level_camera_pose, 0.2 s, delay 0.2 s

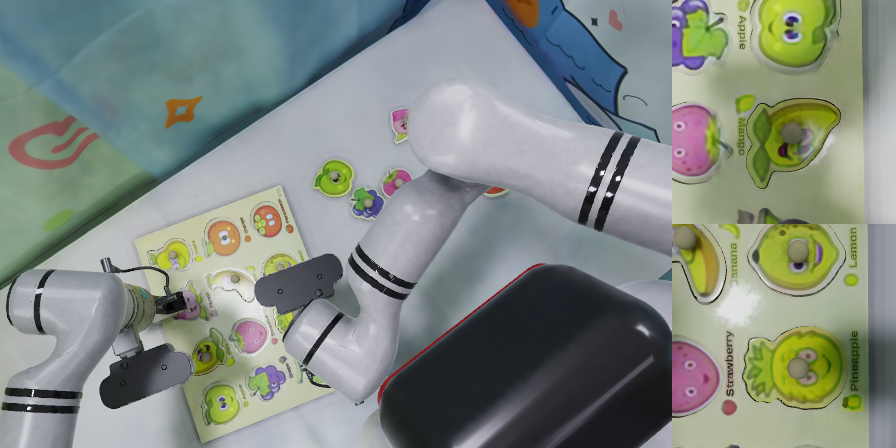R 6 850 -38, 3 100 -8, 93 0 37, 14. L -238 849 21, 0 100 0, -94 0 -35, 20. Camera 864, 0 99 17, 100 0 0
R502713240503600492593500537014 L440712255500600500406500465020

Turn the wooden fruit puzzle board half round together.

R502712240503600492593500537000 L441711255500600500406500465000
